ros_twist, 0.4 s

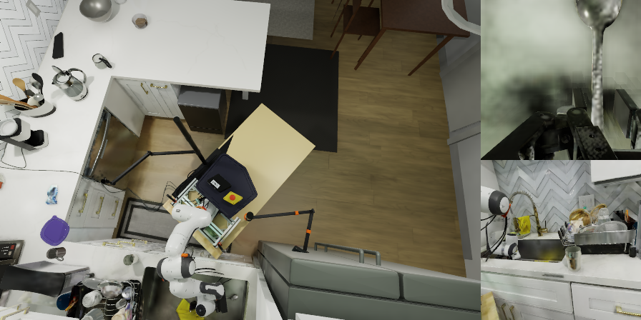R 311 522 -222, -17 25 -95, 61 78 10, 30. Camera -145 292 1781, -21 -19 -96, -68 74 0

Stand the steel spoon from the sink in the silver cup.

twist: {linear: {x: 0.000, y: -0.001, z: 0.002}, angular: {x: 0.00, y: 0.01, z: 0.00}}
gripper: {position: 0.000}
